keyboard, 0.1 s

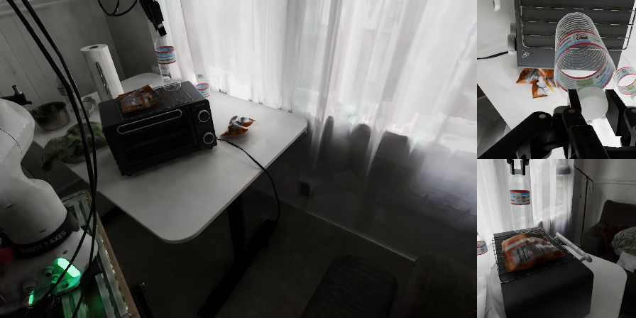R -260 202 928, 18 98 10, -49 0 87, 27. Camera 627, -4 62 78, 100 7 0

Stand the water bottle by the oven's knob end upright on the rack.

> a1 f5 w1 x27
